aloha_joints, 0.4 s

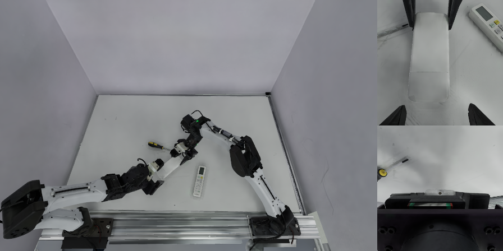R joints 41 147 126 -67 -48 -92, 296 22 59, -46 58 -67, -74 -67 -7, 54. L joints -59 78 34 -5 -7 -10, 197 119 78, 45 -49 -75, -73 -68 1, 71. Camera -116 -25 964, 56 -1 -83, -1 -100 0
[-1.029, 1.362, 0.593, -0.084, -0.128, -0.171, 0.74, 0.712, 2.557, 2.199, -1.161, -0.835, -1.599, 0.56]

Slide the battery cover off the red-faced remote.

[-1.036, 1.384, 0.579, -0.058, -0.139, -0.170, 0.73, 0.720, 2.610, 2.189, -1.183, -0.852, -1.599, 0.13]
